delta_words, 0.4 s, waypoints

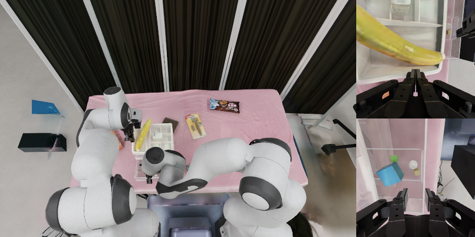R -177 1084 352, -22 97 11, 2 11 -99, 29. L -264 998 505, 7 98 -19, 2 -19 -98, 2. Camera 1244, -2 85 53, 100 2 0

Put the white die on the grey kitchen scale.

R left 46 down 3 away 16 tipaway 1 L down 7 near 5 tipnear 1 close 1
